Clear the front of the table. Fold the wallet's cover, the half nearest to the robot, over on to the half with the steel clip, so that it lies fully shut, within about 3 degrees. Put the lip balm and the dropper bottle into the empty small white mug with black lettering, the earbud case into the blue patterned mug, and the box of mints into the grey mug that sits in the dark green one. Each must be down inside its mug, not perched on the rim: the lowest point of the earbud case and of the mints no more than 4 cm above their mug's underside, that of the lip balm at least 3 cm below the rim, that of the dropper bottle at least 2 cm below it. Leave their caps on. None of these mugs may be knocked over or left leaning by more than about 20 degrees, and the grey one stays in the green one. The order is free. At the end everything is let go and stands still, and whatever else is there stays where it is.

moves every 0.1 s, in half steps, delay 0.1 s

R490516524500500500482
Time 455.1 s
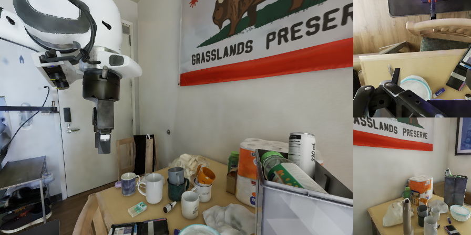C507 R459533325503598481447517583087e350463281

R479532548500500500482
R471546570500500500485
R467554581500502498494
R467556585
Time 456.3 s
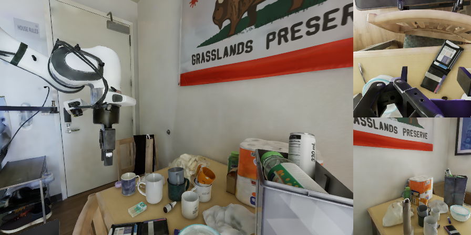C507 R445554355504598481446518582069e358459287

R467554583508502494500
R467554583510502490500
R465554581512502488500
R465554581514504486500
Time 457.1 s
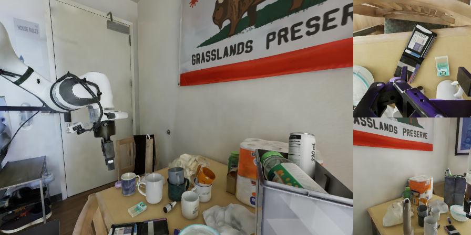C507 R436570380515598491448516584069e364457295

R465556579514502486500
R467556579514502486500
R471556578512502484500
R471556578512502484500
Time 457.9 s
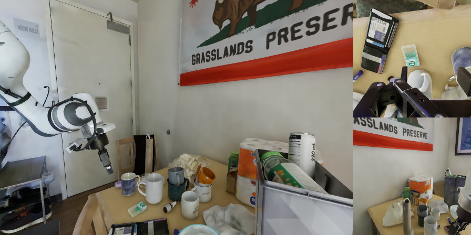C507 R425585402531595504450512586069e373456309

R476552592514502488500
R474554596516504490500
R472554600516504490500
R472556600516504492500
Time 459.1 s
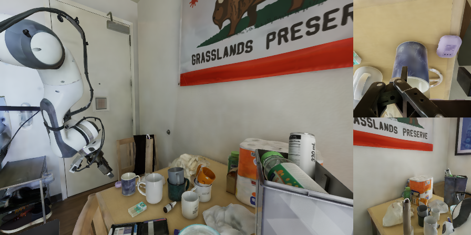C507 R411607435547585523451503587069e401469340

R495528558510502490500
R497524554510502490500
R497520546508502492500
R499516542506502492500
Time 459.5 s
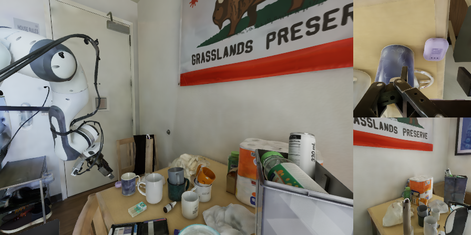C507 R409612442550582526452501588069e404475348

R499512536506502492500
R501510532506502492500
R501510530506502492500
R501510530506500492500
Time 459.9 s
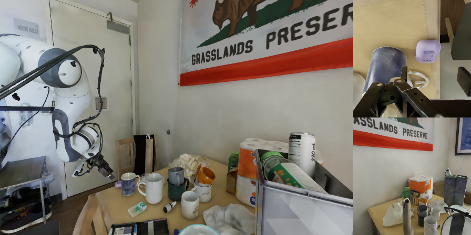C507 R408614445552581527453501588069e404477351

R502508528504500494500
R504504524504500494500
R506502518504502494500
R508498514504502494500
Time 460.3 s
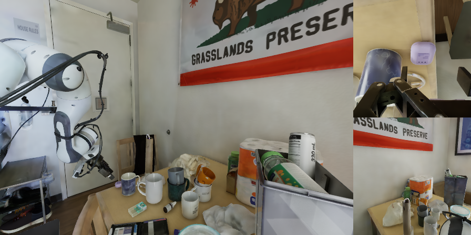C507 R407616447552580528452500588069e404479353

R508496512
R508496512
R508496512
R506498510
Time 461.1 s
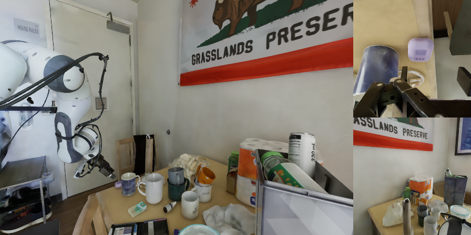C507 R408615449555579529453500588069e404480354

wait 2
R506520498
R512540496
R512540496
R512546498
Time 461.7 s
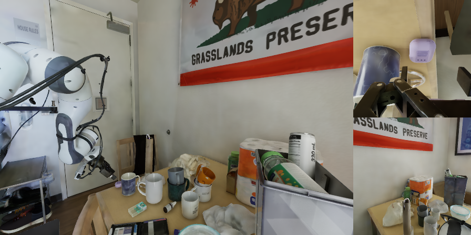C507 R410618448555578529453500588069e405481355

R510544502
R510540504500502502500
R506530504
R506526504
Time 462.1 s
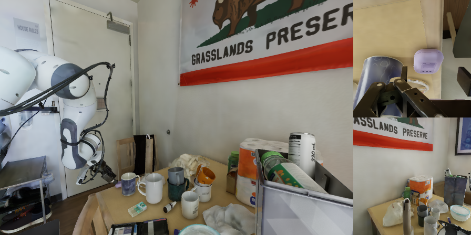C507 R412624448555579528454500589069e406485358

R504522504
R504520504
R504520504
R504520504
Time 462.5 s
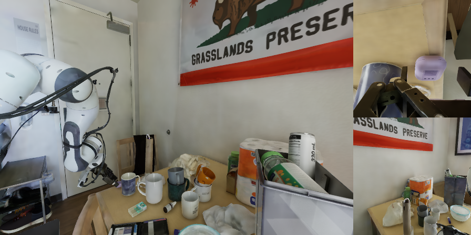C507 R413627448555579528454500589069e407487360

R506520502
R504516502
R502510502
R498506502
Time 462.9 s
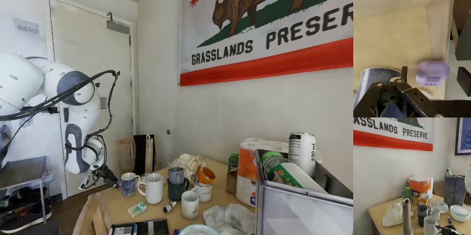C507 R414630448555579528454500589069e408489361

R498502502
hold
hold
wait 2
R498500500500500502460
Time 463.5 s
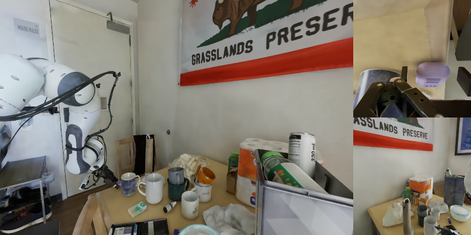C507 R414630448555579528454500589069e408489361

R498500500500500502460
R498500500500500502460
R498500500500500502460
R498500500500500502460
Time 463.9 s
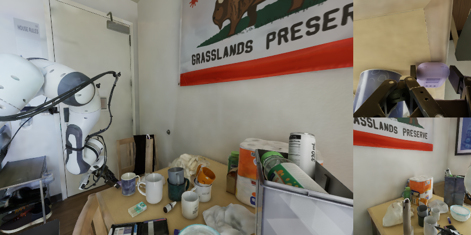C507 R414630448555579528454500589045e408489361

R500500500500500500460
R500500500500500500460
R500500498500500500460
hold
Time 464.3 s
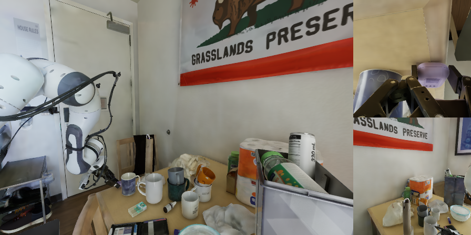C507 R413630449554579529454500589045e408488360

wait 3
R500460498
R500420498
R500412498488488496490
R502412492476476490490
R502426484468466487490
R502442476462462487490
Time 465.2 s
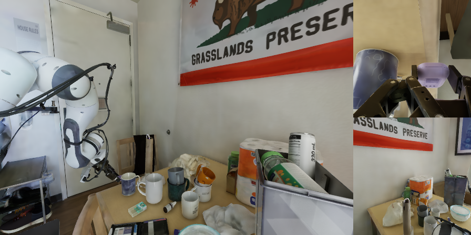C507 R413620451554579528447506585045e406484357

R502452474460460487490
R504454474460458487490
R504454476460458487490
R504452476460458487490
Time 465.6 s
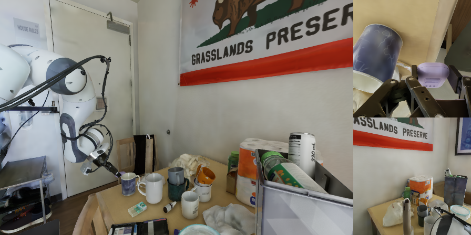C507 R413616451554580526434521572045e405481355

R502450476458458487490
R504450476458458487490
R506450476458458487490
R508450476460458487490
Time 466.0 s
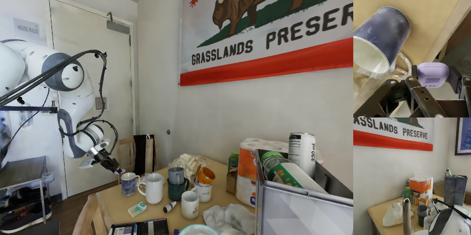C507 R413611451552582522421537548045e404479353

R510450474460458485490
R512450474458458485490
R512450472458458487490
R512450472458458487490
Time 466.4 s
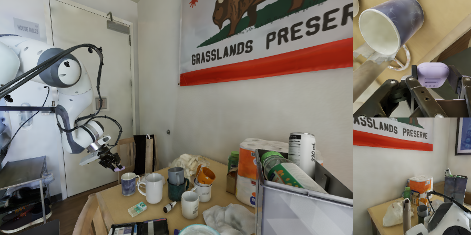C507 R413607451552583519415546527045e404477351

R514450474458458487490
R516450474458458487490
R516452474458458489490
R518452476460458491490
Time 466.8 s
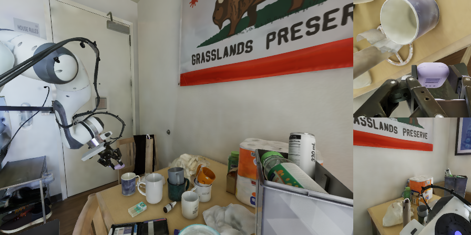C507 R414601449552584515415553496045e403474348

R520454476460458491490
R524456474460458491490
R526460474458458491490
R528464472458458493490
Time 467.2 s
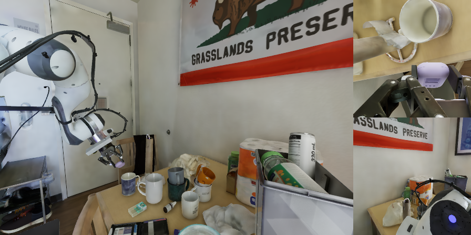C507 R417598448551585512420553472045e403473346

R530470473458458493490
R532474473460458495490
R532478473460456495490
R532480473460456495490
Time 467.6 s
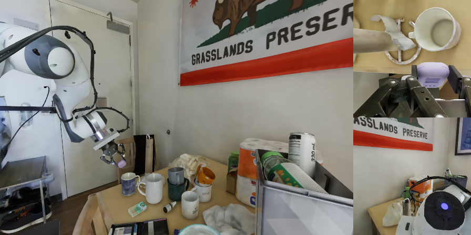C507 R421596446551586508431546444045e404472344

R532482473460456495490
R530482473460458497490
R530482473458458497490
R530482473458458499490
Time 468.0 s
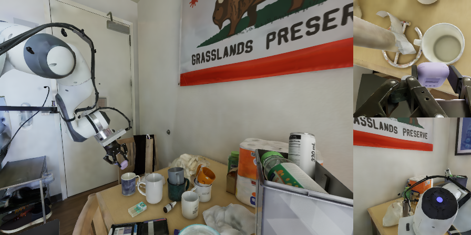C507 R426596444551586505445537425045e406472343

R528484474460456499490
R528486474460456501490
R518488478470470501490
R518488480472472502490
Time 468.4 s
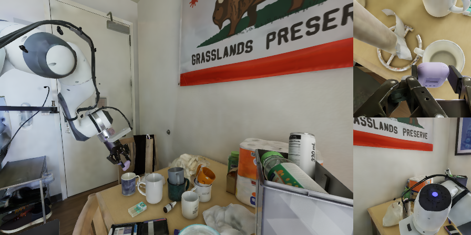C507 R431595442551586502465522409045e407472342

R514488482472474502490
R514488482472474504490
R514488482472474504490
R516490484472474504490
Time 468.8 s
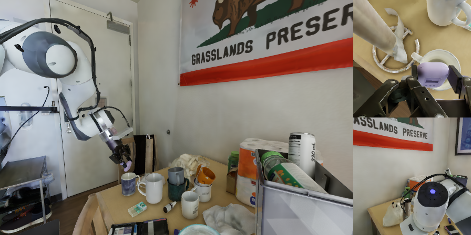C507 R433594440551586499477513403045e408472341

R516492484472474504490
R512494486478480504490
R504496488484488506490
R500496490488494504490
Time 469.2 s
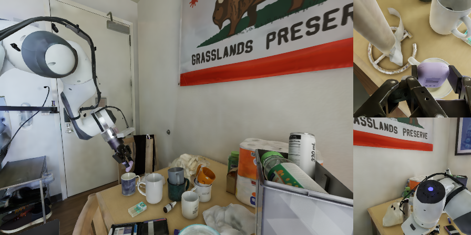C507 R436594439551586498488504401045e408472341

R496496492490496504490
R496496494492498504490
R496496494492500504490
R498496496494500504490
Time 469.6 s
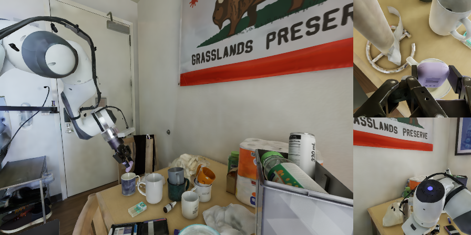C507 R435594438551586496489502401045e409472341

hold
hold
hold
hold
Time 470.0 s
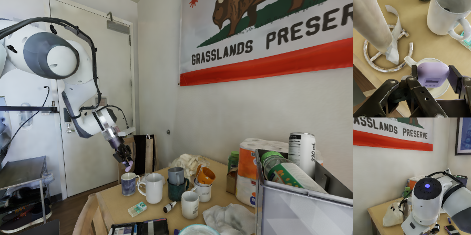C507 R435593438549587495489500401045e410472341

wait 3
R504514496
R508528496
R508544494
R510554494
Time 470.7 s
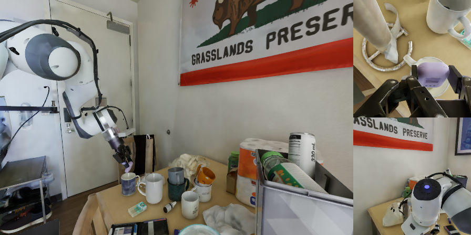C507 R435595438549587494489499401045e411473341

R510544498
R506542502504500496490
R502536506506500496490
R502534508506500494490
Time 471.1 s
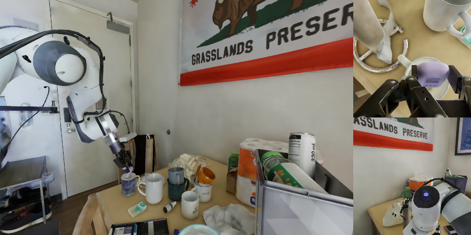C507 R436602436548587492489496401045e413476343

R502526510508500494490
R502524510508498496490
R500522510508498496490
R502522506508498496490
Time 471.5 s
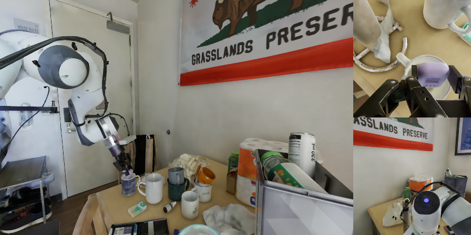C507 R436605435548587492489497401045e414477344

R500524504506500496490
R500526504506500496490
R500522504506500496490
R500516506508498496490
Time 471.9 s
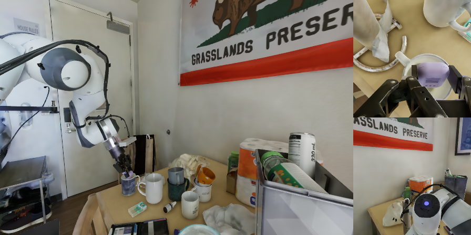C507 R436607435548587491489496401045e415478345

R502510508508498496490
R502506508508498494490
R502506506506500494490
R502506506506500496490
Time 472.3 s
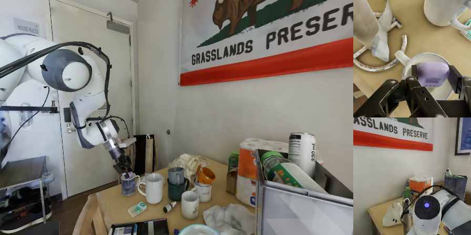C507 R436608435548587492489497401045e415479346

R500506504506500496490
hold
hold
R500498496
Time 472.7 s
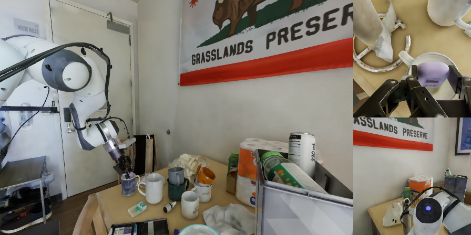C507 R436609437549587494489500401045e415479346

R500496496
R500496496
R500496496
R500494496
R502494498
R502494498
R502494498
R500496498
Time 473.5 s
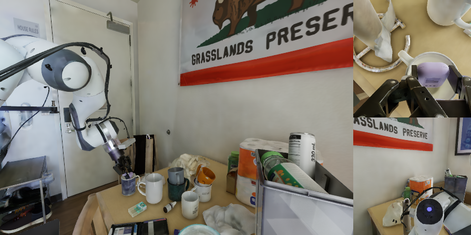C507 R436609436550587495489500401045e414479346

hold
hold
hold
hold
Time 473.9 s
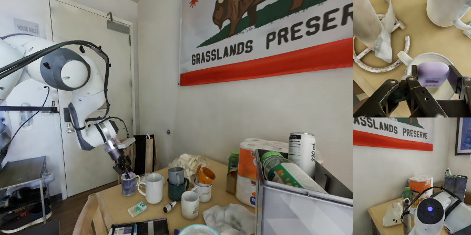C507 R436609436550586495489500401045e414478346

hold
R500502500500500502514
hold
hold
hold
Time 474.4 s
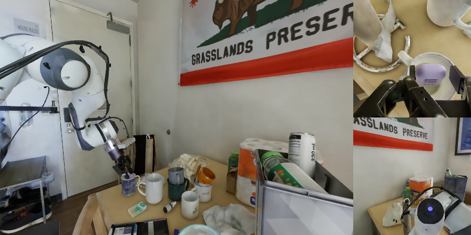C507 R436609436550586495489501401059e414478346

R500502498498500500491
R500502498498500502491
R500502498498500502493
hold
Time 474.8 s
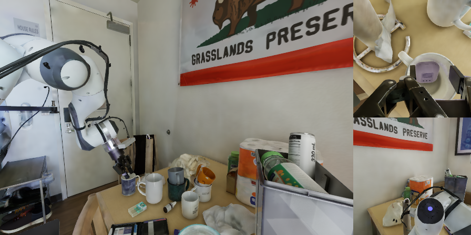C507 R436609436550586495489501401049e414478346

hold
hold
hold
hold
hold
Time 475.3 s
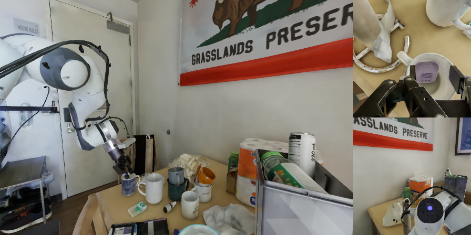C507 R436609436550587495489500401049e414478346

hold
hold
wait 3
R500460502
R500420502
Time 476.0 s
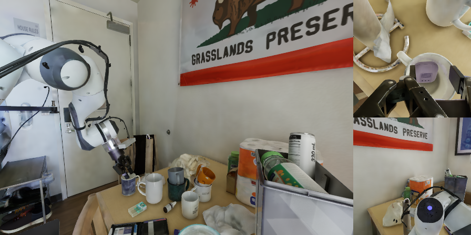C507 R436609436549587494489500401049e414478345

R508406478498486502500
R519404452498472504500
R525434420496460506517
R528464396496454508517
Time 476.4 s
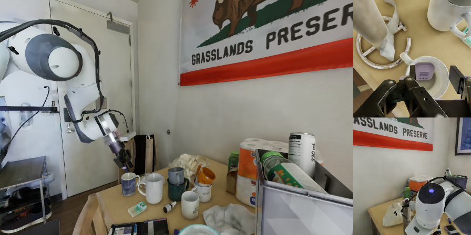C507 R436598435546589497497498400051e411472339

R526498388494452508514
R520520388496450508506
R514534396496450508500
R514540402498450506500
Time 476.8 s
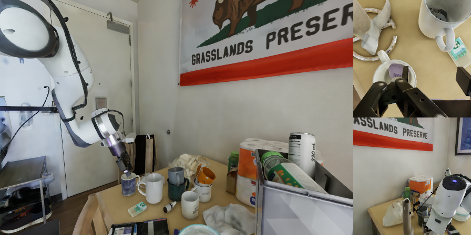C507 R441599422539592506521497402067e407465328

R516544408498448504500
R518546410500448504500
R511530438500462502500
R509526444502466502500
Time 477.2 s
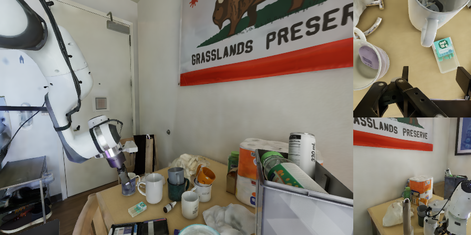C507 R444606409533594513544497410067e408464323

R505524454502466502500
R505524456502466502500
R503520466502476502500
R500520472502480502500
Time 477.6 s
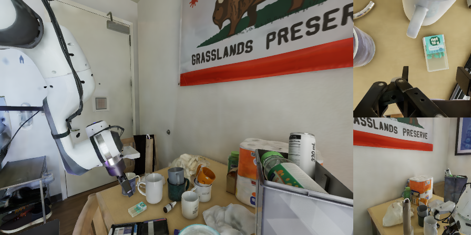C507 R446610400529594518559497419067e410464320

R498520478504480504500
R496522480504482504500
R498522480504484504500
R496522482502486504500
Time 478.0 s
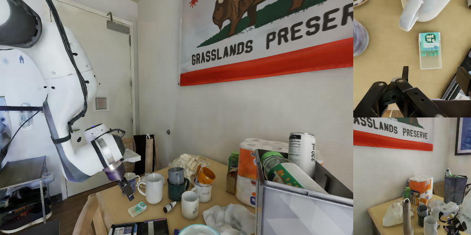C507 R447612397528594521566497425067e412465319

R496520486502490506500
R496518488504490506500
R496518488504488504500
R498514490504490504500
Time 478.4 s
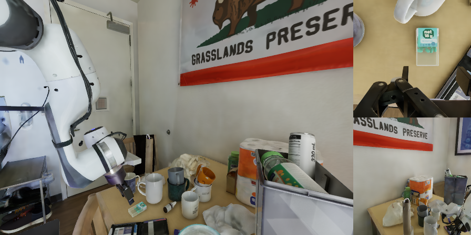C507 R447614394526594523570498429067e414465318

R498512496504496504500
R496508502
R496506506
R496504508
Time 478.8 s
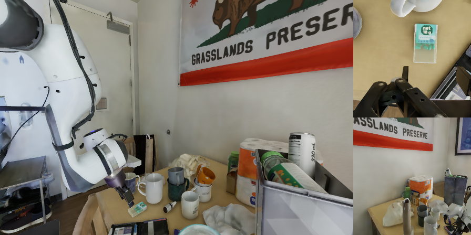C507 R447615393525594523572498430067e416466318

R496504508
R498504506
R500504506
R500502504
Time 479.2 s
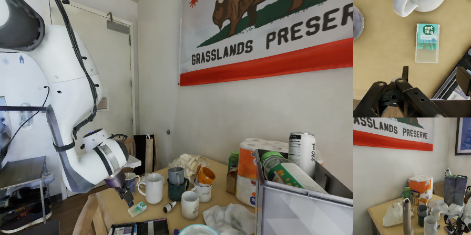C507 R447615393524594524572500430067e416466318

hold
hold
hold
hold
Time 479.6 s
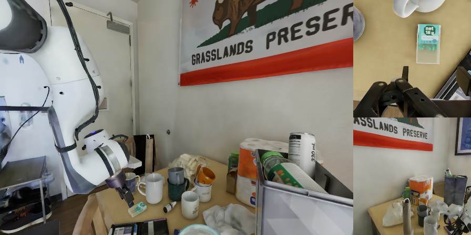C507 R447616394524594525571501430067e418467318

hold
R506520506500502500500
R512540510500504500500
R516556512
R518562514
R518560516
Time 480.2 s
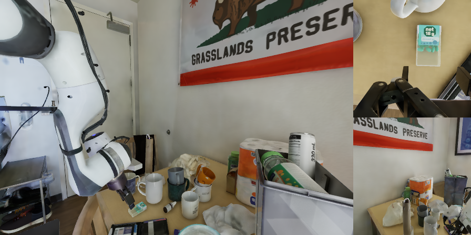C507 R448620395524594525571501429067e422470319

R514546514
R512536512
R512530510
R512526508
